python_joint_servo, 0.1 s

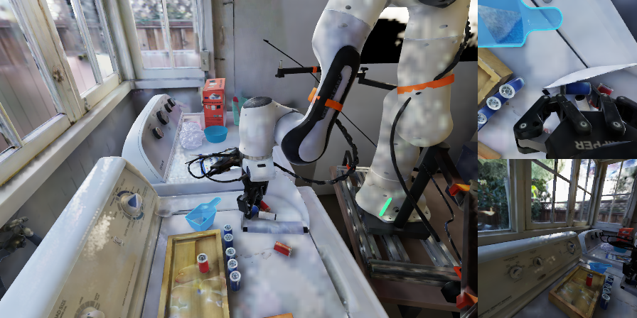R joints -5 7 23 -149 -1 157 -134, 420 152 30, 0 4 -100, -45 -89 -4, 49. Camera 385 679 558, 12 -83 -54, -99 -15 0
arm.servo_j([-0.087, 0.120, 0.408, -2.594, -0.021, 2.740, -2.345])
arm.gripper.move(0.049)

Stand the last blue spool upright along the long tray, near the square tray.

arm.servo_j([-0.074, 0.149, 0.386, -2.584, -0.082, 2.757, -2.284])
